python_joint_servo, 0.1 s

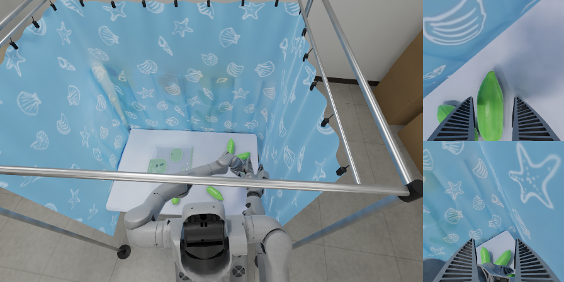R joints -108 -2 -2 -165 34 -26 -34, 399 -277 344, 91 -21 -37, -37 -83 -42, 71. L joints -3 -10 87 -52 23 21 -50, 492 -251 49, 21 -32 -92, -71 59 -37, 70. Camera -143 -28 1417, 55 -1 -84, -6 -100 -2
right.servo_j([-1.881, -0.030, -0.040, -2.885, 0.596, -0.449, -0.596])
right.gripper.move(0.071)
left.servo_j([-0.051, -0.175, 1.524, -0.911, 0.394, 0.374, -0.866])
left.gripper.move(0.070)

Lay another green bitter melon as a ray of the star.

right.gripper.move(0.072)
left.servo_j([-0.066, 0.022, 1.527, -1.319, 0.430, 0.568, -0.959])
left.gripper.move(0.071)
